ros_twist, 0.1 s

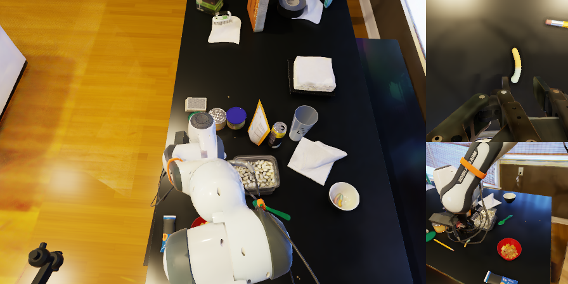R 586 296 83, -2 1 -100, 96 27 -2, 32. Camera 183 132 1138, 44 13 -89, 29 -96 0

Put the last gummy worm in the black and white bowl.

twist: {linear: {x: -0.003, y: 0.003, z: -0.006}, angular: {x: 0.00, y: 0.00, z: -0.04}}
gripper: {position: 0.032}
